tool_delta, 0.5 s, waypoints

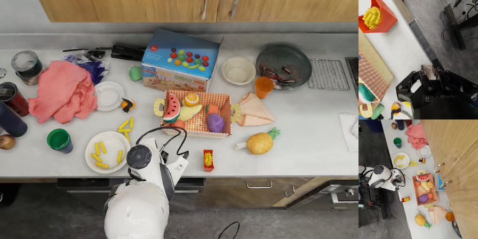R -77 1053 320, 9 98 18, -52 20 -83, 33. Camera 1073, 0 89 46, 100 0 0

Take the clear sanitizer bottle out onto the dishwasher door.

R486488502505495496467
